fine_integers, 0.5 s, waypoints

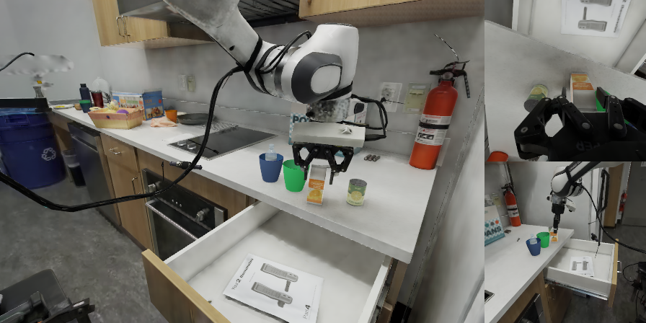R 715 -172 271, 16 5 -99, -33 95 0, 58. Camera 162 -385 537, 71 61 -37, 65 -76 0
71538,-17207,27127,-4922,29336,407,5817

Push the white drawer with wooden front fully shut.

60990,-17817,27476,-5007,29291,433,5779
